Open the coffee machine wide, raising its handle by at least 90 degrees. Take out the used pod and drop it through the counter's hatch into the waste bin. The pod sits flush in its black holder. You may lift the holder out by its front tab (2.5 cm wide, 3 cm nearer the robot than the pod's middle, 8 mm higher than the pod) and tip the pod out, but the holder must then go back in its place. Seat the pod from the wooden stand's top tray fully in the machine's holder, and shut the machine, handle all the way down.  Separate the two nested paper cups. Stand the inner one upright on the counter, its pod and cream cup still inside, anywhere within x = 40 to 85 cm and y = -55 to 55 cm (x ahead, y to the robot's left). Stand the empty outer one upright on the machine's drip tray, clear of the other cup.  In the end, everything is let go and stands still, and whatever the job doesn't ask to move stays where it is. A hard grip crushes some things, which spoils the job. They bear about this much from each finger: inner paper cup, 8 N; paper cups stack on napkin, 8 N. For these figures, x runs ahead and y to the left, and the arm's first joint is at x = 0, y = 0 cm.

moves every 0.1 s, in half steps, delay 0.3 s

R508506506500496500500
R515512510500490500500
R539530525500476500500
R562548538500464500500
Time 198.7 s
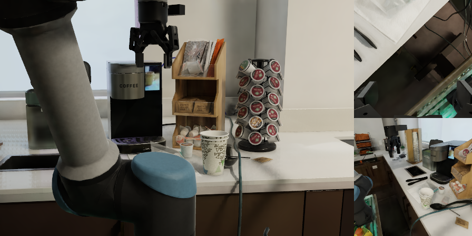C511 R485514494500600499581500441085

R593572556500446500500
R620592573500430500500
R641608585500418500500
R656618592500410500500
R661624594500406500500
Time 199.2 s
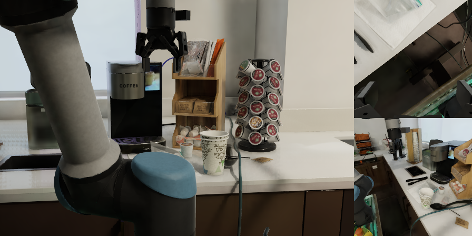C511 R493520499500600500590500456085

R663626595500404500500
R649616587499414502500
R634606577499422502500
R603584558499440502500
R578564541499454502500
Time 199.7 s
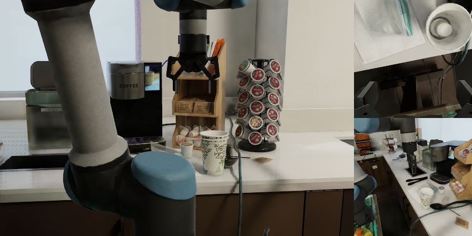C511 R516537514500600501600500502085

R550544526500470500500
R529526514498484499500
R516516508498492499500
R508510502
R504506500
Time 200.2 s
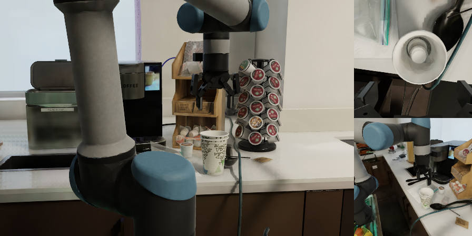C511 R529547522500600501596500528085

R503504499
hold
hold
hold
hold
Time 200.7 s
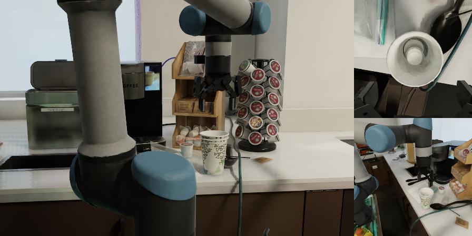C511 R530548522500600500595500530085

hold
R499508502502500501470
R497516505502500501470
R493538510500500500470
R490558515
R487572518499500502482
R486580520
R487574514
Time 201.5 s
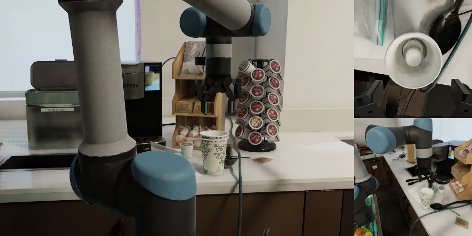C511 R530550523500600500596500530059

R489568510
R491556505
R492548503
R493534501
R493524501
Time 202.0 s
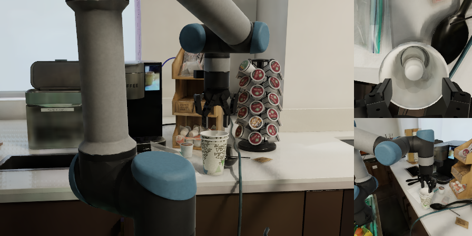C511 R529561525500600500596500529055

R493514501
R492512498
R492508498500498500509
R492506498500498500509
R492506498500498500509
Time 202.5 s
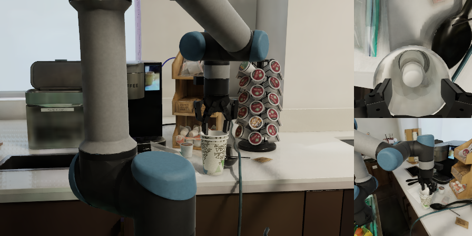C511 R529564525500600500596500529055

R494504499500500500509
hold
hold
hold
hold
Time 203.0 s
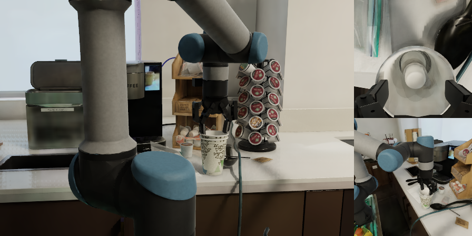C511 R528565525500600500595500530064

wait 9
R501488498
R501478498
R501448498
R500420500
R500388500
R500366500
R500358500
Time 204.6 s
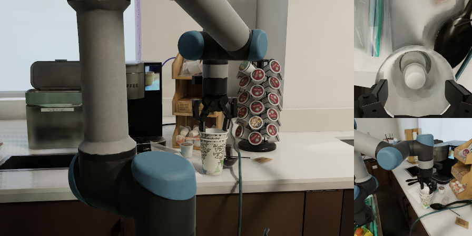C511 R528561525500600500596500529064

R499358497
R499382497
R499406497
R499438497
R498462499
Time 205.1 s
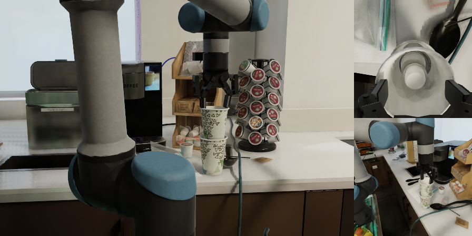C511 R529541525500600500596500529064

R500480500
R500492500
hold
hold
hold
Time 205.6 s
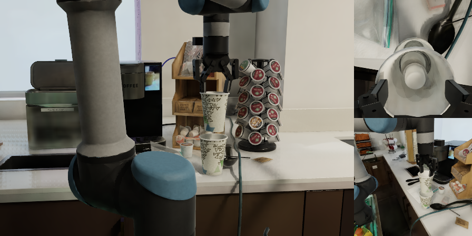C511 R529534525500600500596500529064

hold
R510500502
R519502507
R549502519
R575506529
R613508543
R645508554
R669510563
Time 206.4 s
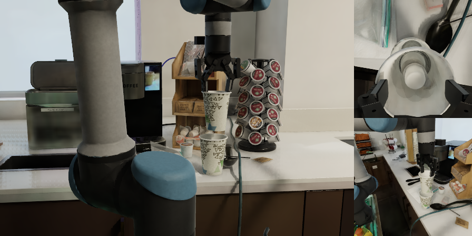C511 R533534527500600500596500530064

R685510568
R692512572
R697512574
R694518572
R688522570
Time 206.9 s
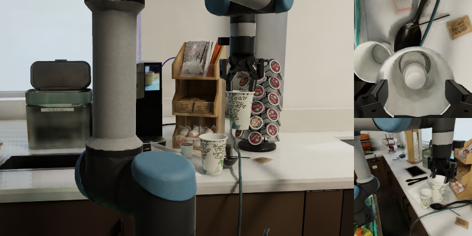C511 R555534535500600500596500530064

R668540560
R648556553
R613582541
R586604530
R555628520
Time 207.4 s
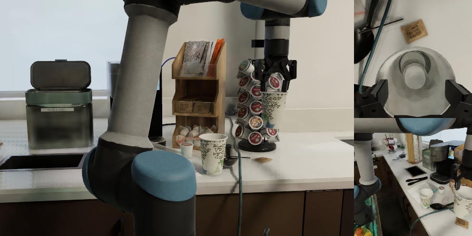C511 R582537545500600500596500530064

R532644511
R515644505
R506638501
R503612499
R501586498
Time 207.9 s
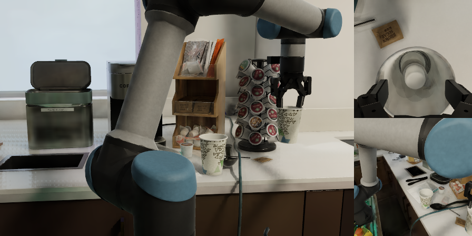C511 R592553549501600501596499530064

R499558497
R498538499
R498524499499500502491
R498518499499500502491
R498514499499500502491
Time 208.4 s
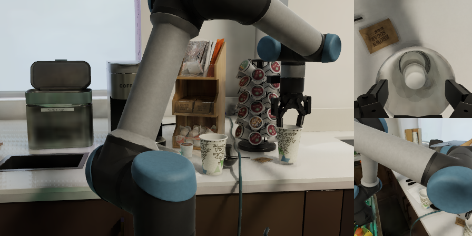C511 R593566549501600501596499530064

R498512499
R499510497
R499508497
R499506497
hold
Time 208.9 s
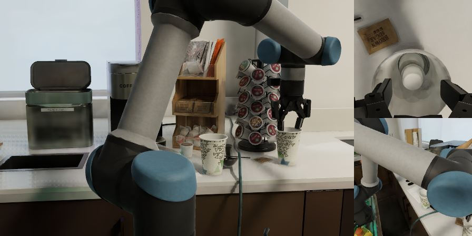C511 R593567549500600501596500530055

hold
hold
hold
hold
hold
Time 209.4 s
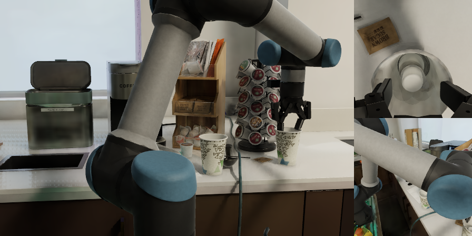C511 R592568549500600500596500530055

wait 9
R499480502
R499462502
R485440486507498503530
R468422469517498506530
R432430434536494513530
R398442403553492519530
R372458379566490525519
R354468364576490527500
